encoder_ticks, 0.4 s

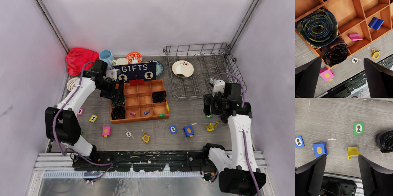R joints -10 54 56 -59 -11 -16, 214 -315 192, 56 10 -82, 18 -98 0, 58. L joints -13 92 75 -54 21 1, 306 177 154, 23 -41 -88, -33 -89 33, 76. Camera -167 -5 978, 50 1 -87, -1 -100 -2
1936,2657,2682,1379,1926,1866,58,1901,3095,2906,1438,2290,2065,76

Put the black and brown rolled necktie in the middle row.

1936,2657,2682,1379,1926,1866,58,1776,3009,2789,1479,2020,1813,79
